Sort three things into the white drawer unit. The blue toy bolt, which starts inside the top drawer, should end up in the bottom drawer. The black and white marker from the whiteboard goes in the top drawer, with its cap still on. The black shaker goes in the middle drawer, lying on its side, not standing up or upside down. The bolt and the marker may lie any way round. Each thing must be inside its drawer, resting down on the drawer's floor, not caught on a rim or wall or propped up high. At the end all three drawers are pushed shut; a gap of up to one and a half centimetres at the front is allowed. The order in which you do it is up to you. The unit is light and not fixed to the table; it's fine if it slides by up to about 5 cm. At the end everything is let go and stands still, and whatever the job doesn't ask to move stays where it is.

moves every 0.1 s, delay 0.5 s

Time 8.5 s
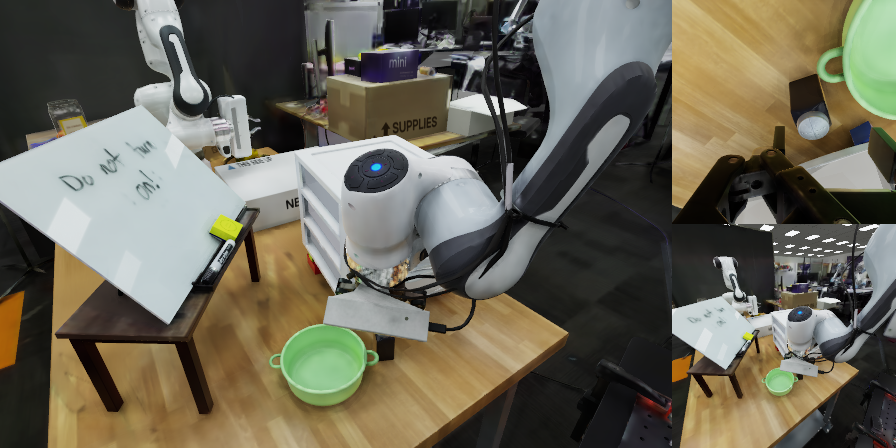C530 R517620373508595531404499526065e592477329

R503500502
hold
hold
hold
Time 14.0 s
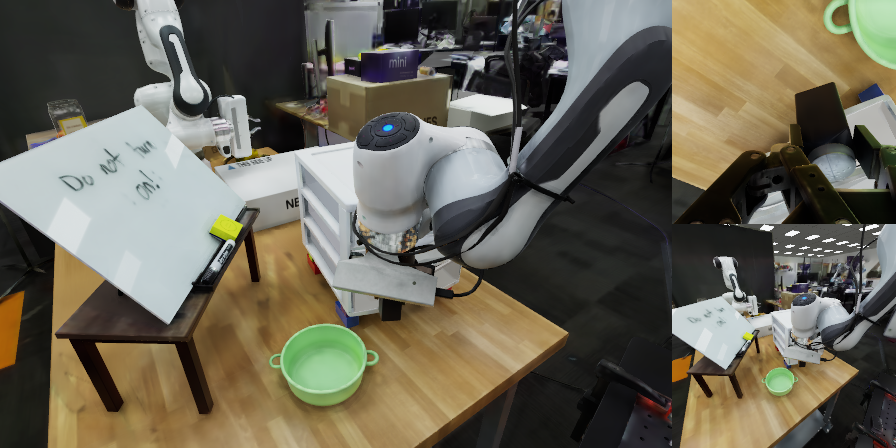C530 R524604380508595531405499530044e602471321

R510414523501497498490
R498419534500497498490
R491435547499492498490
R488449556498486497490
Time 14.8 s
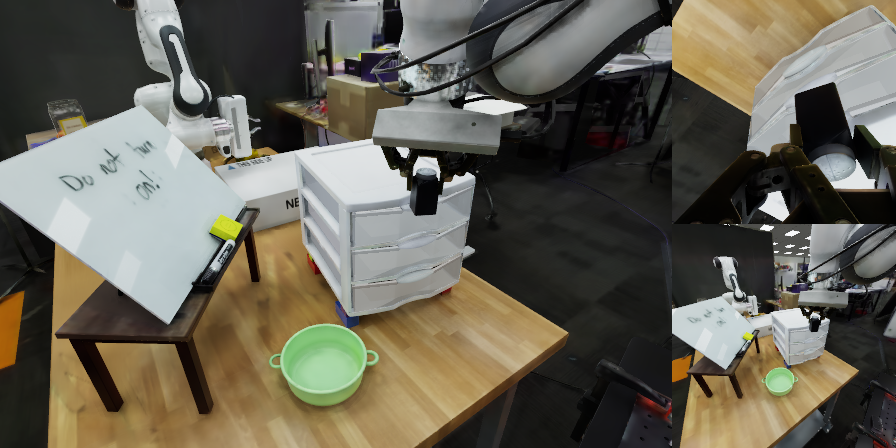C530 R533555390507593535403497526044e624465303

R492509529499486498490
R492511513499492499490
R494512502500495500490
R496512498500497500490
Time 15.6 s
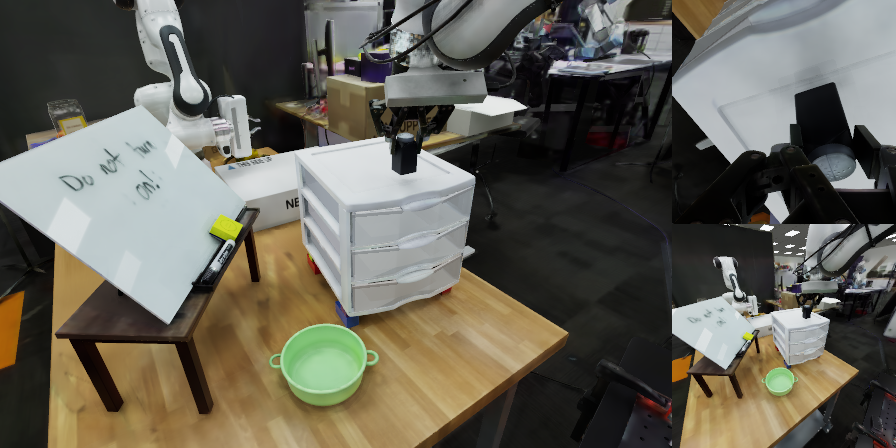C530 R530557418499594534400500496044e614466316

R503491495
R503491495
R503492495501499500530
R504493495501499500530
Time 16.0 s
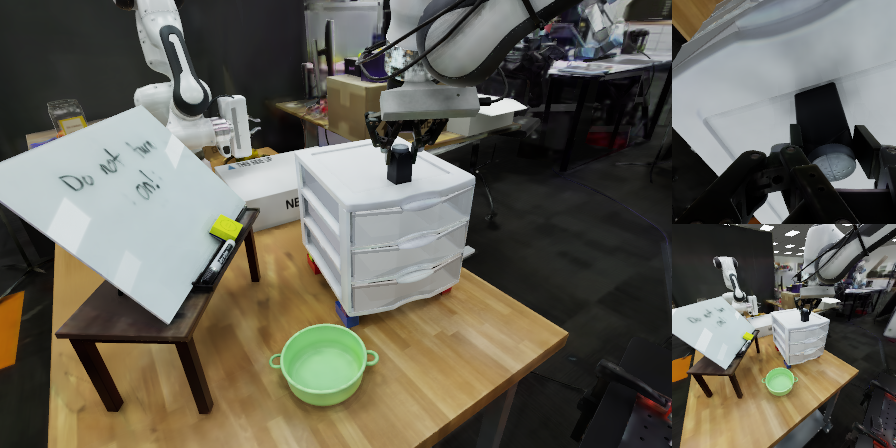C530 R528561419498594534400500496044e613467318

R504495495500499499530
R503498495500499499522
R503490493499500499514
R502480491499500499505
R502469481501498496500
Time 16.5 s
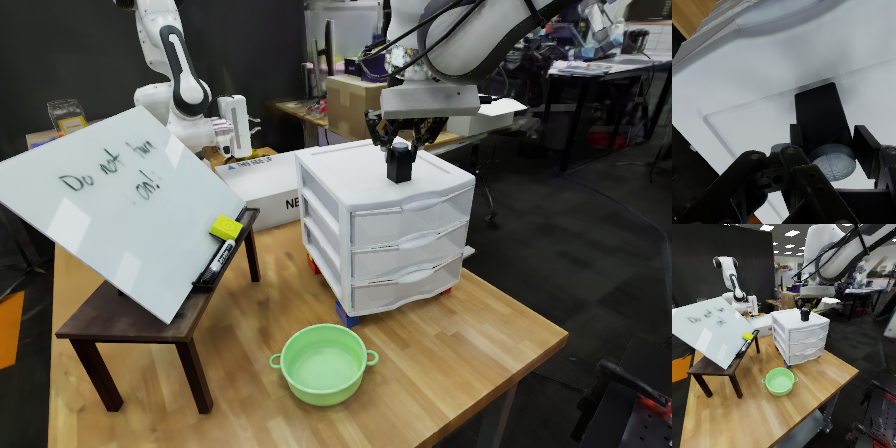C530 R528559419498594534400499495051e613467317

R502462471502497492500
R503465452506492485500
R504470438510489478500
R505480431513487475500
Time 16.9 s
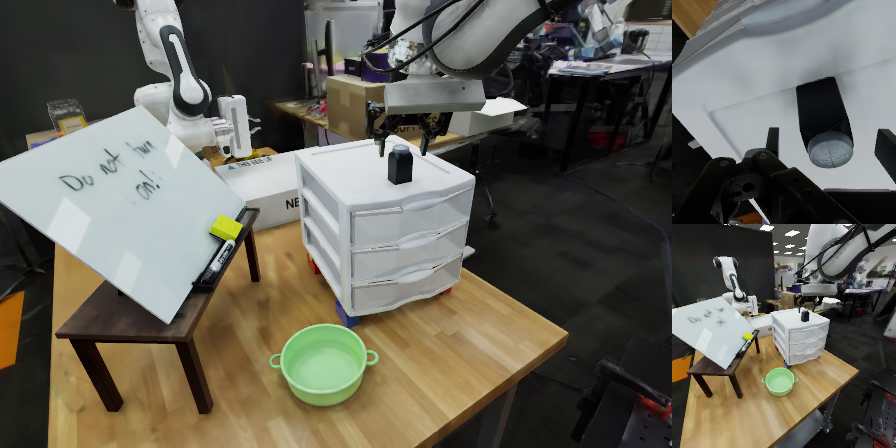C530 R529557417497594535400500494073e616466315

R508488429514487474500
R511501439515487473465
R514511450515487473465
R514525465516487474467
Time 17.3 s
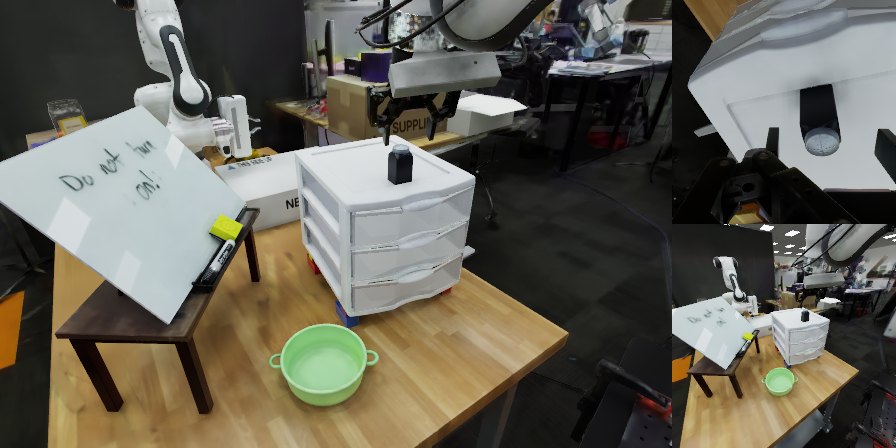C530 R530547405506592539402513485073e620465308

R514534475515487474477
R514546486515487474486
R512556493515486474495
R508563499515486474500
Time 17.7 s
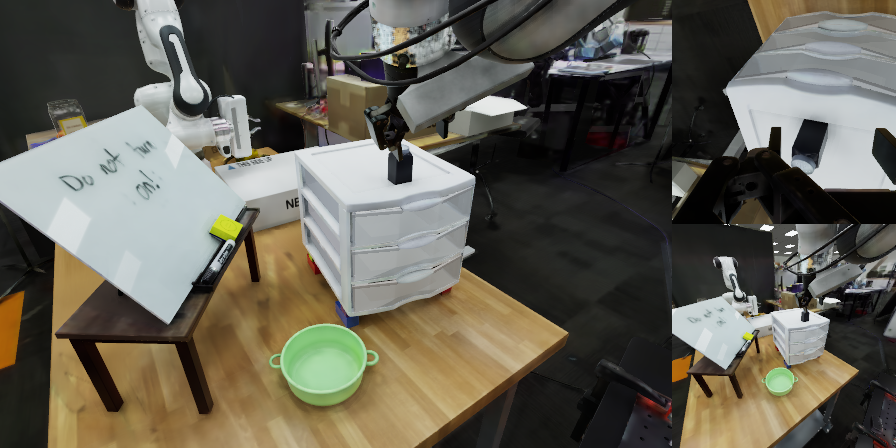C530 R532545384523581554414543473061e623465301

R505567502515486474500
R501567504514486474500
R497566505514485474500
R492564507514485475500
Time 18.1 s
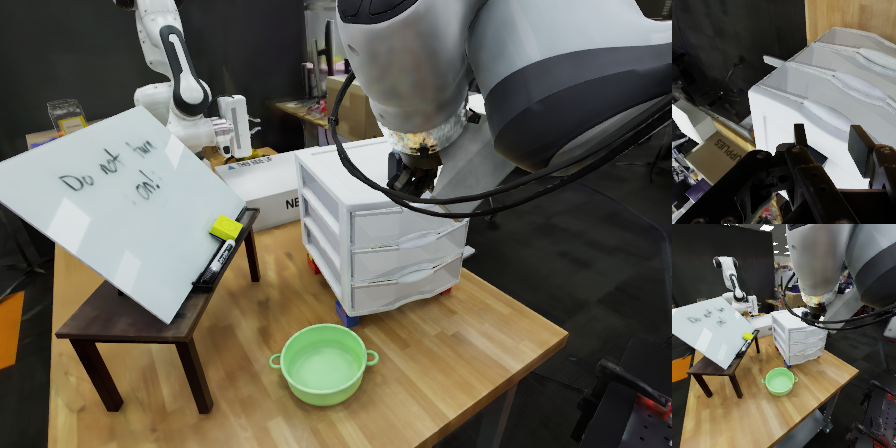C530 R538556377534563570435570469038e619465300

R488563508514485475500
R485553507511488480500
R484544506509491484500
R484528505506495492500
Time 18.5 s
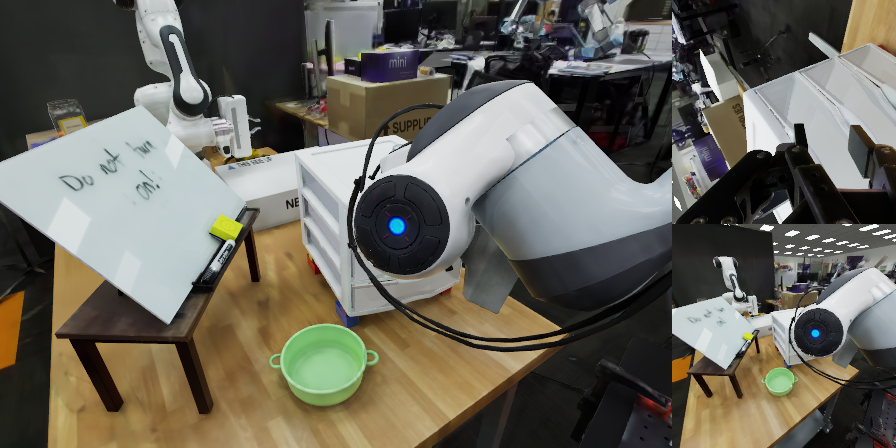C530 R543575378536540584465589472038e606468307

R484516504504498498500
R485507503
R487503502502501502500
R488502502502501503500
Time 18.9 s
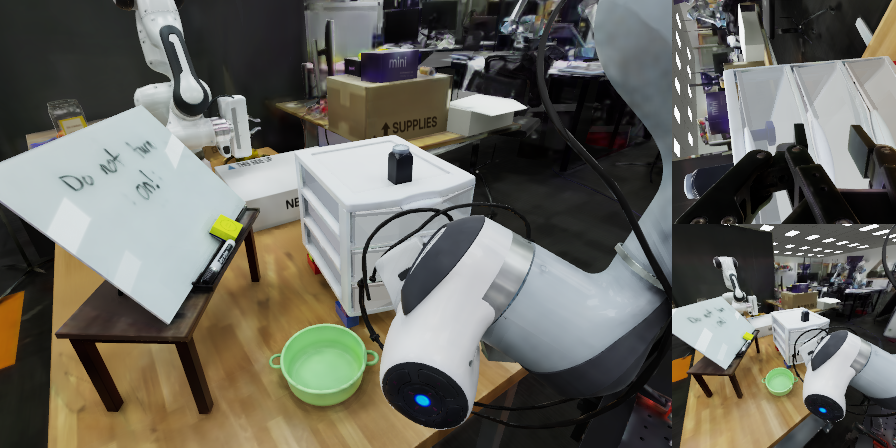C530 R544590380531521593493598480038e590474316

R489504501
R491505501
R494505501
R497504501
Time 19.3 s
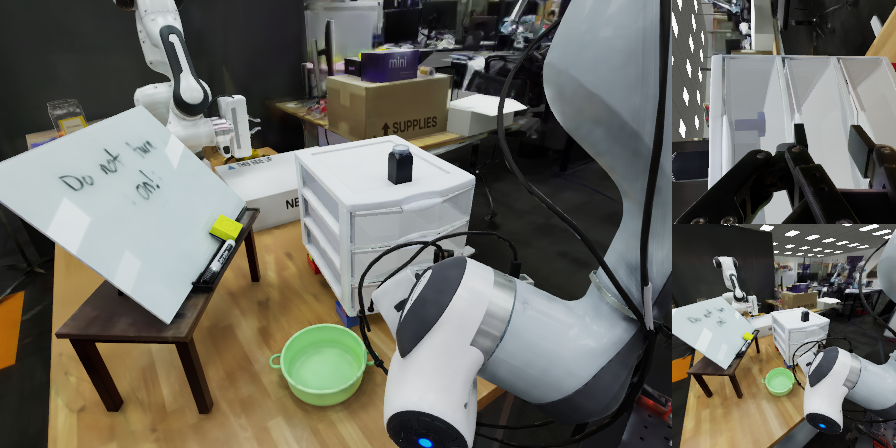C530 R542593380529518594497598482038e584478319

R499502501
hold
hold
R501498499
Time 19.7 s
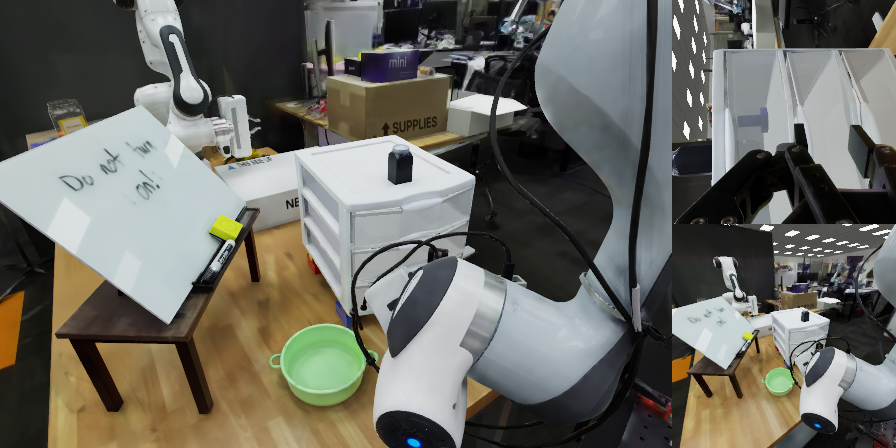C530 R540593381529517594495598483038e582479319

R501498499
R501498499
R501498499
R501498500
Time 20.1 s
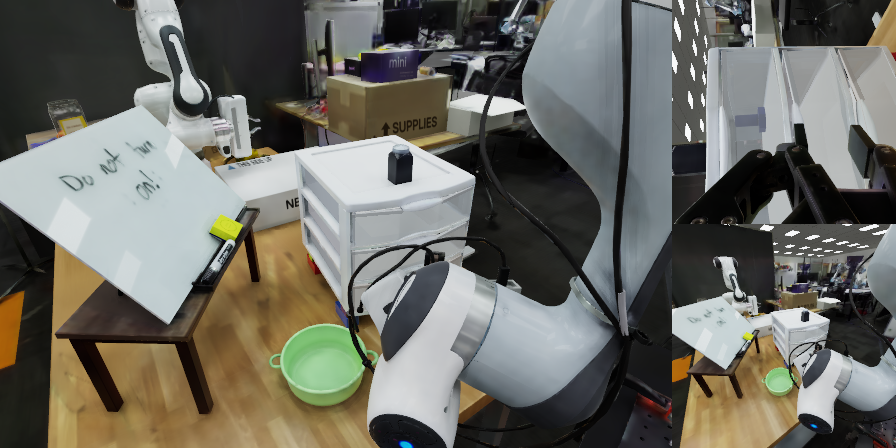C530 R539594381530517594495599484038e581480320

R501498500
R501498500
R500498509
R499499517
R498499530499501500500
R497501540498502500500
R496504540497502500500
R496506537496502499500
R496508530496501498500
R495509526496500498500
R495511517496500498500
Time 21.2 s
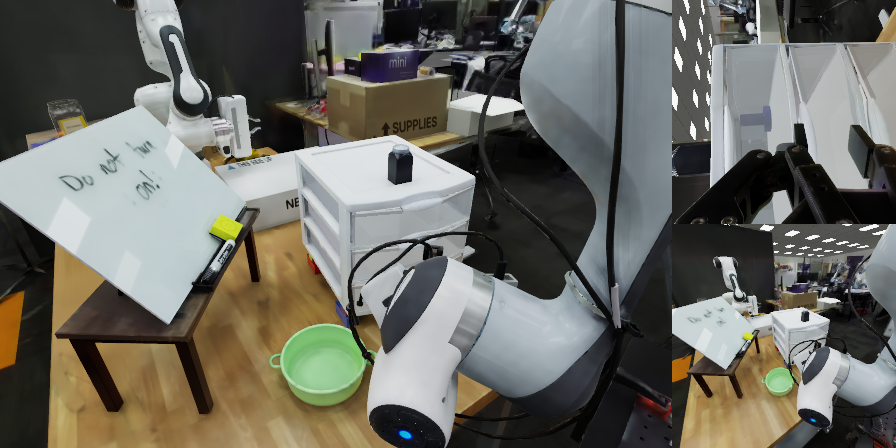C530 R539593387530515594494599486038e582481321

R495511511496500498500
R495512506496500498500
R495512504496499498500
R496511504496499498500
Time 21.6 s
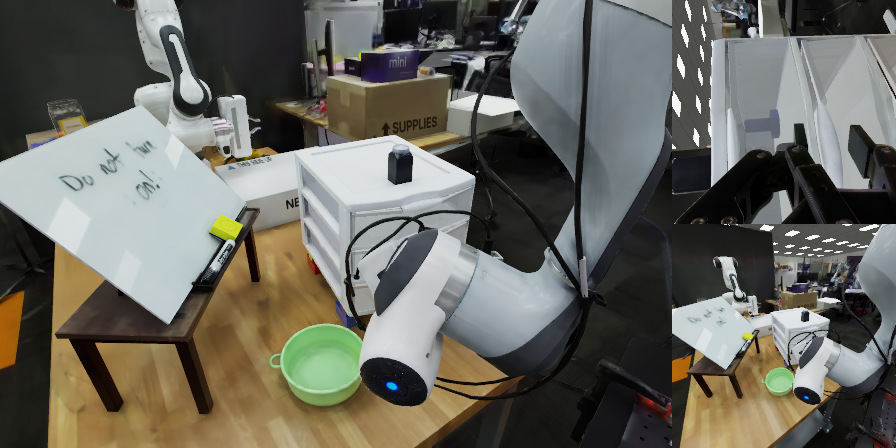C530 R539591397531515594493599487038e582481324

R496511504496499498500
R497509504497500498500
R498506503
R499504502
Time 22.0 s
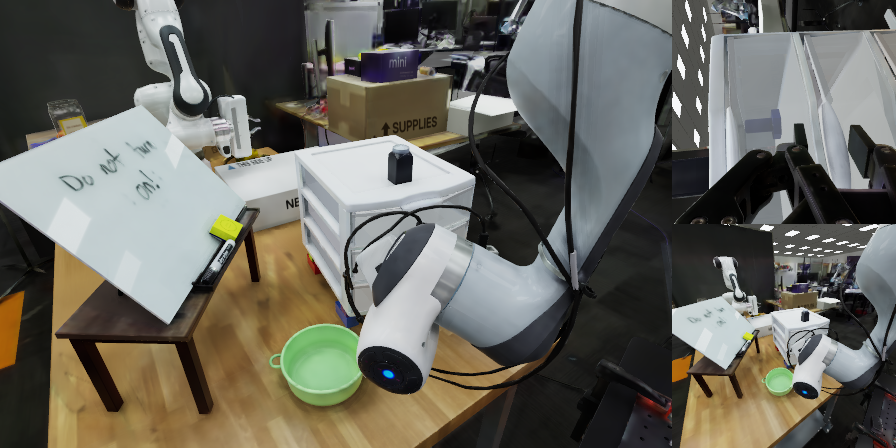C530 R539591398532515594493599487038e582481325

hold
hold
hold
hold
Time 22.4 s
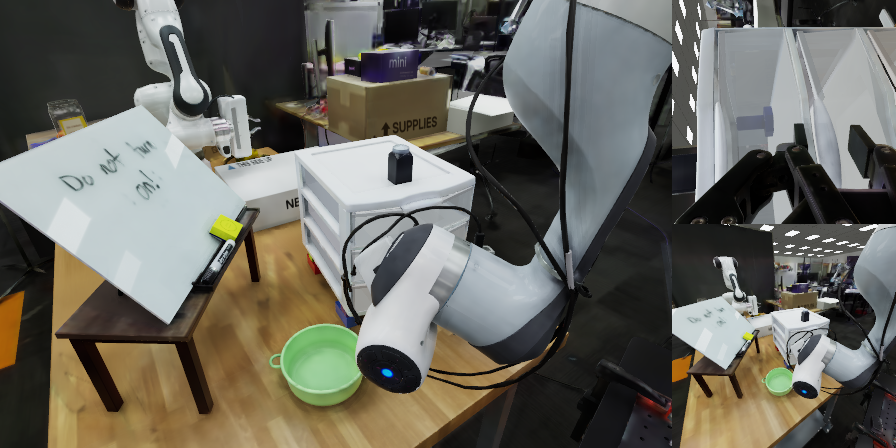C530 R538594399531517593495599484038e582482326

hold
hold
hold
hold
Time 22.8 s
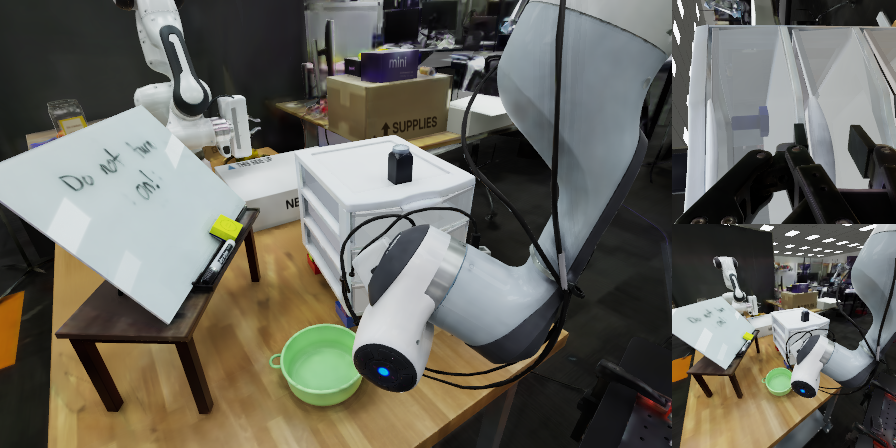C530 R538594399532517593495598483038e581482326

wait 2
R500498500500500500462
R500498500500500500462
R500498500500500500465
R500498500500500500474
R500498500500500500483
R500499500500500500489
R504499490500500500489
R508499480500500500489
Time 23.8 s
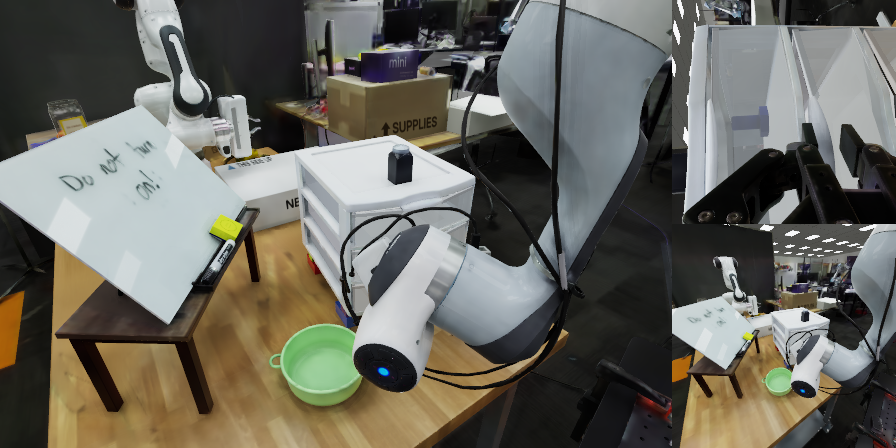C530 R538594399532517593495598483017e581482326

R516499461
R523499443
R529499428
R531499422
R531499421
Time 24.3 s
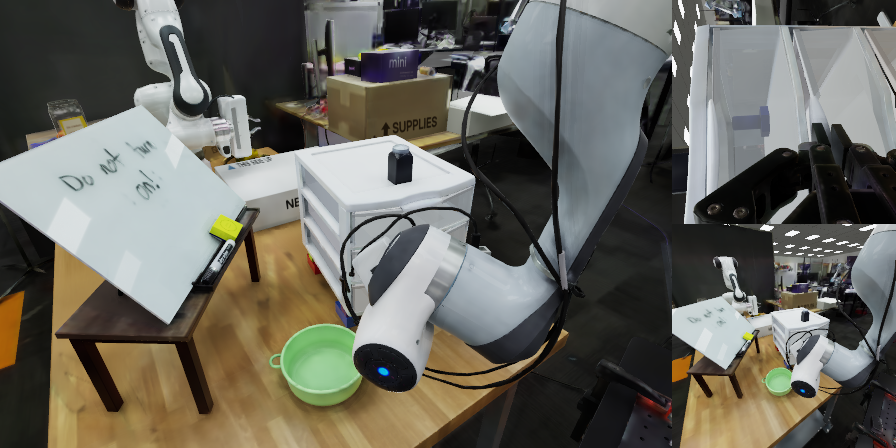C530 R538594399531517593495599483011e581482325

R531499423
R530499426
R529499429
R524498441
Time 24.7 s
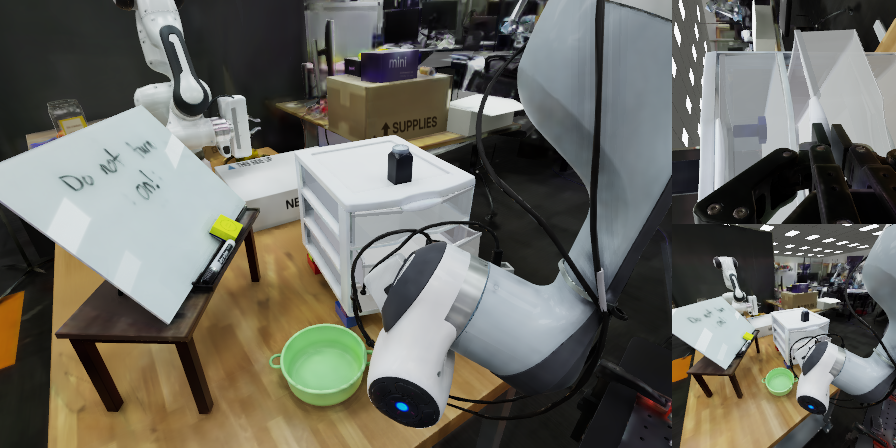C530 R544594384533517593497598483011e583480320

R519498452
R512498470
R507498483
R504498491
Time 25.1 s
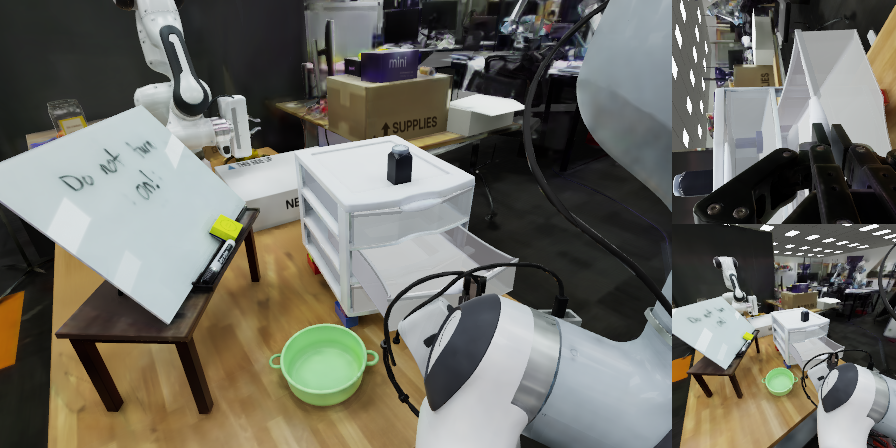C530 R553594362533517593497598483011e584477312

R503498493
R504498492501501503527
R504498492501500502527
R503498484500500501526
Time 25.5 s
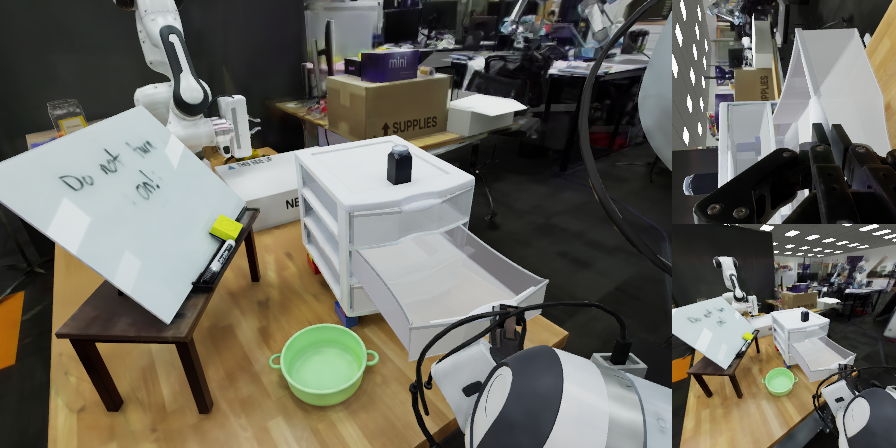C530 R557594352531517593497598483011e585476307

R503497477500500500518
R499490473500501503535
R495483471499502505527
R484464480496503512526
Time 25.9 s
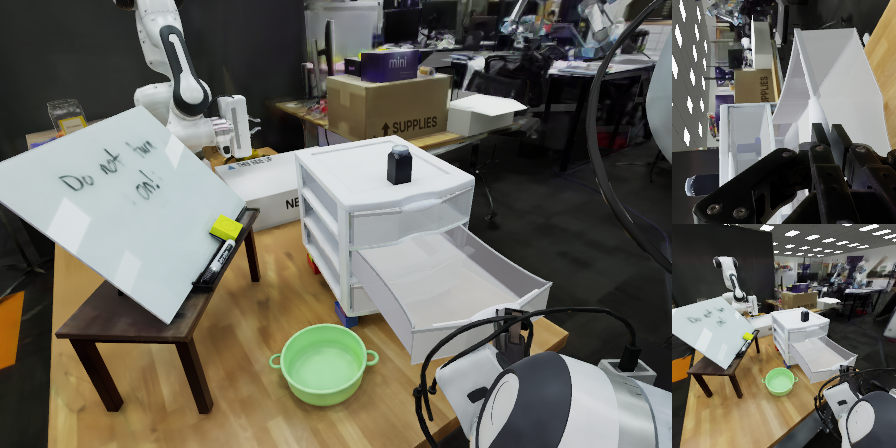C530 R557595350531518593495598483020e585476307

R475448489493504519518
R470437507490504524509
R470432521487504525500
R476438538486504526500
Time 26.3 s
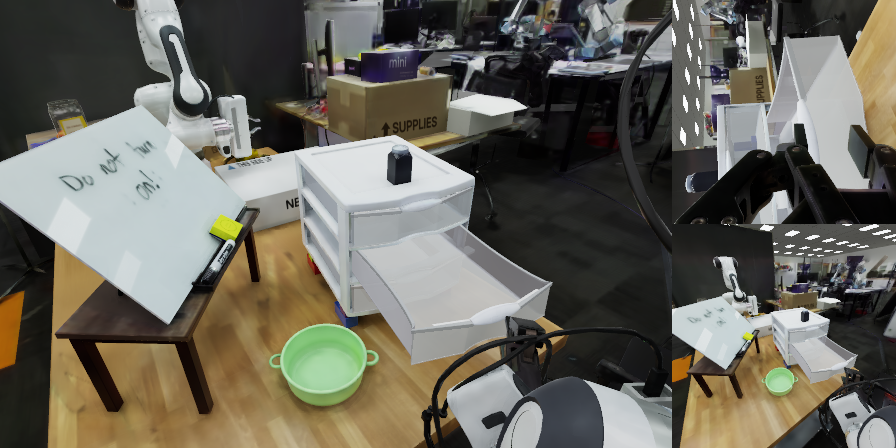C530 R557595342530521593493598481046e588474304

R485448550485503527500
R492460562485503527500
R497467569485503527500
R498472575486502526500
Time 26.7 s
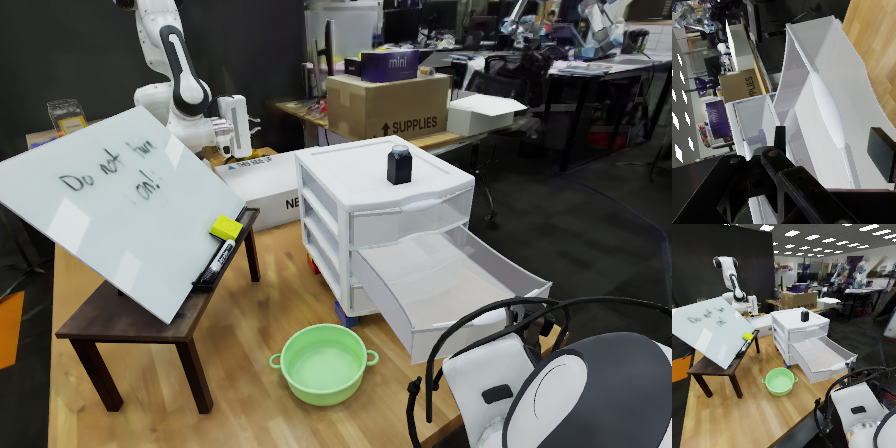C530 R547581339528534590471592474064e603469299

R498473578487502525500
R498475579488501525500
R497476579488501525500
R496476578488502525500
